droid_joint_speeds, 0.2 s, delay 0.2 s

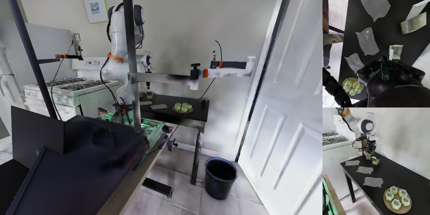R joints 20 8 -7 -134 0 141 82, 502 115 141, -1 -1 -100, 93 36 -1, 0. Camera -618 -512 446, 85 37 -38, 40 -92 0

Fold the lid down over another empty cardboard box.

[-0.02, 0.26, 0.03, 0.21, 0.04, 0.05, 0.00, 1.00]
